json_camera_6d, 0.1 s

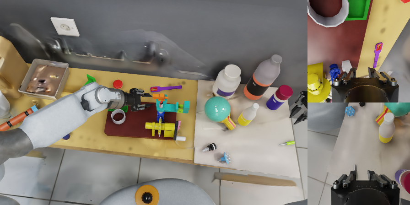R 536 65 924, -19 68 71, -15 -73 66, 30. L -10 -8 1034, 64 2 76, -8 -99 10, 32. Camera 991, 0 -46 -89
{"right": {"position": [0.536, 0.065, 0.924], "rotation": [-0.971, -0.016, -0.239, -0.151, -0.732, 0.664], "gripper": 0.030}, "left": {"position": [-0.010, -0.008, 1.034], "rotation": [-0.761, 0.121, 0.637, -0.078, -0.992, 0.095], "gripper": 0.032}}

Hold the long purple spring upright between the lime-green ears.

{"right": {"position": [0.513, 0.049, 0.920], "rotation": [-0.977, -0.001, -0.215, -0.149, -0.719, 0.679], "gripper": 0.030}, "left": {"position": [-0.011, 0.006, 1.025], "rotation": [-0.761, 0.117, 0.639, -0.072, -0.993, 0.096], "gripper": 0.032}}
